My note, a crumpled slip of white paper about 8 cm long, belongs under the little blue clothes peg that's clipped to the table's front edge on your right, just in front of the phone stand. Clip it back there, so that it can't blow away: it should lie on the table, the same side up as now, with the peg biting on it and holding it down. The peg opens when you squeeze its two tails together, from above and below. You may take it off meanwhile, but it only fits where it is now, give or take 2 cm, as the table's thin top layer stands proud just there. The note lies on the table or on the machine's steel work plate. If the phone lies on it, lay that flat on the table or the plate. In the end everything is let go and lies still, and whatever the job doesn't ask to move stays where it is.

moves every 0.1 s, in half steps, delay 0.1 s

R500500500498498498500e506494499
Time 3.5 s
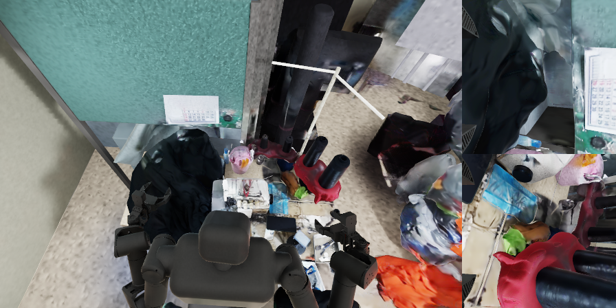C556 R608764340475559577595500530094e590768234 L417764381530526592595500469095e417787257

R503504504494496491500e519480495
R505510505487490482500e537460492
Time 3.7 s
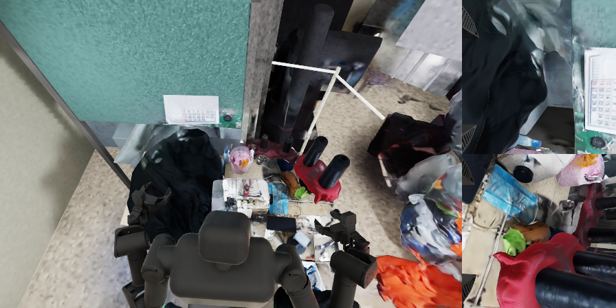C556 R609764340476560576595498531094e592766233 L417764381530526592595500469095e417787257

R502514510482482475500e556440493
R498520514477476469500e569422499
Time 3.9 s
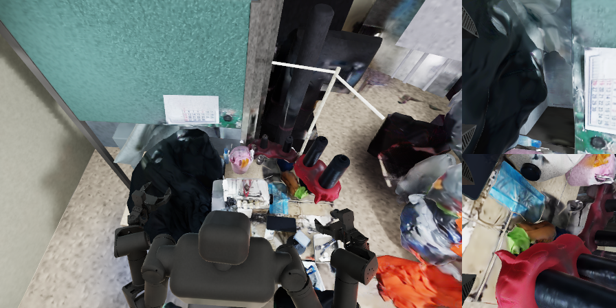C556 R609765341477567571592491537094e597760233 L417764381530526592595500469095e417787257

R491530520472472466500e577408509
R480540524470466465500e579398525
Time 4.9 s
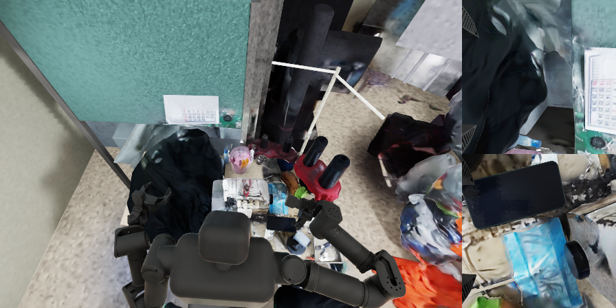C556 R580797348483597515528490596094e627721267 L417764381530526592595500469095e417787257

R426566468482468501500e505498576
R440550472486476502500e501502557
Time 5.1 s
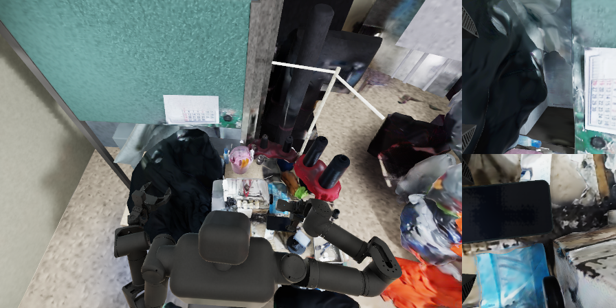C556 R572804345481598506516497599094e627721275 L417764381530526592595500469095e417787257

R466530481492486501500e499504533
R487512494498494500500e500502512
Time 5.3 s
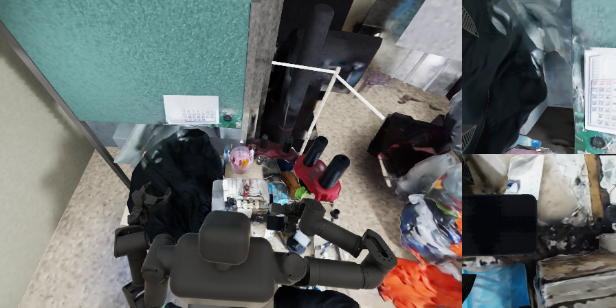C556 R568807343480598502510500599094e627721279 L417764381530526592595500469095e417787257

hold
hold
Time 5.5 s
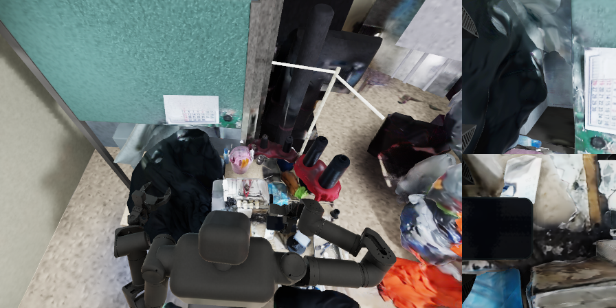C556 R567807343480598502510500600094e627721280 L417764381530526592595500469095e417787257

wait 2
R500502500
R498502500
R496504499
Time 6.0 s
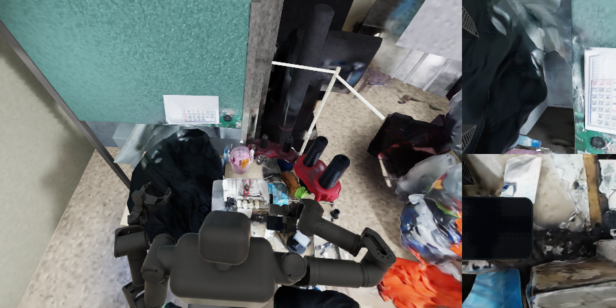C556 R567808343480598502509500600094e627721280 L417764381530526592595500469095e417787257

R496504499
R495504497
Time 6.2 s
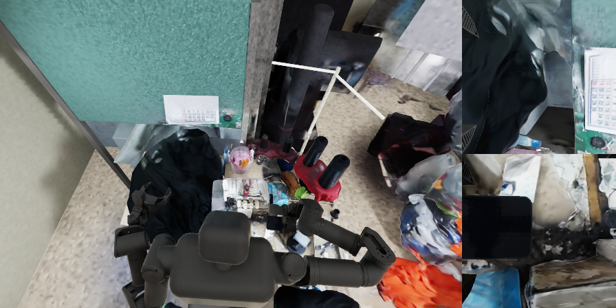C556 R567808343480598502510500600094e627721281 L417764381530526592595500469095e417787257

R496504499
R495504497
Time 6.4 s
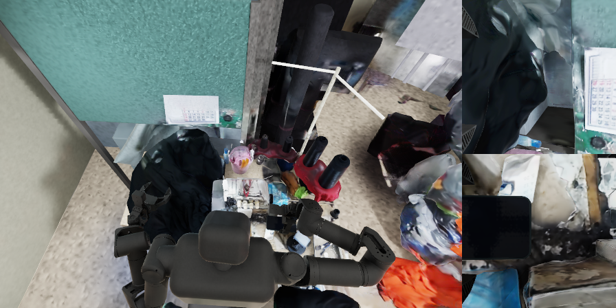C556 R567808343480598502510500600094e627721281 L417764381530526592595500469095e417787257

R496504499
R495504497
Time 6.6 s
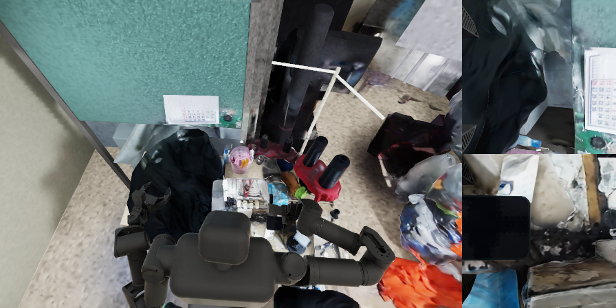C556 R566809343480598502510500600094e627721281 L417764381530526592595500469095e417787257

R495504497
R495504497
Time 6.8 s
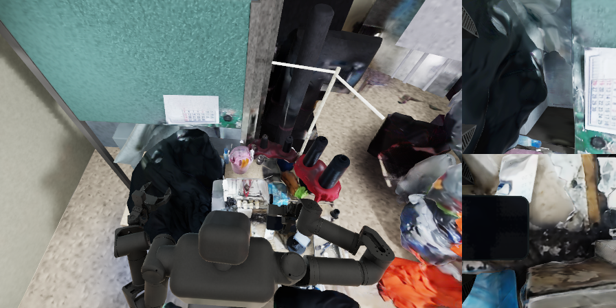C556 R566809343480598502510500600094e627721282 L417764381530526592595500469095e417787257

R494504499
R494504499
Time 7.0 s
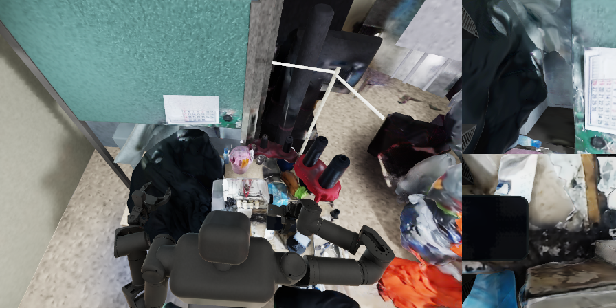C556 R566809343480598502510500600094e627721282 L417764381530526592595500469095e417787257

R495504497
R497506496
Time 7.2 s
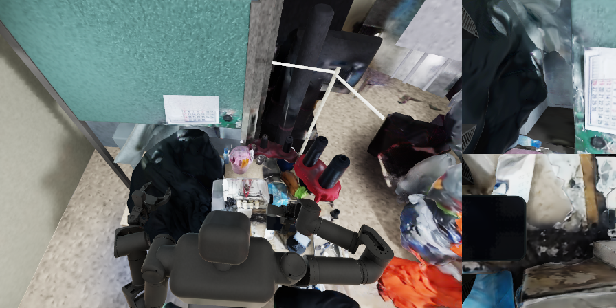C556 R565810343480598502510499600094e627721283 L417764381530526592595500469095e417787257

R498504498
R498504498
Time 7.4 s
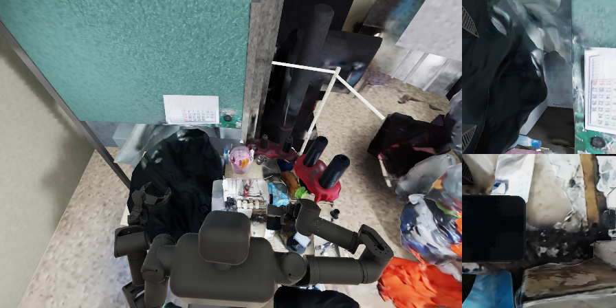C556 R565810343480598502509500600094e627722283 L417764381530526592595500469095e417787257

R498504498
R498504498
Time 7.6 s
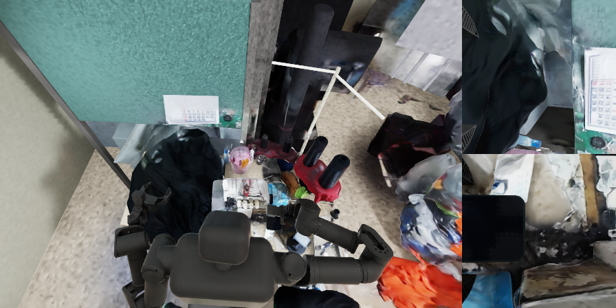C556 R565811343480598502509500600094e627722283 L417764381530526592595500469095e417787257

R498506498
R498506498
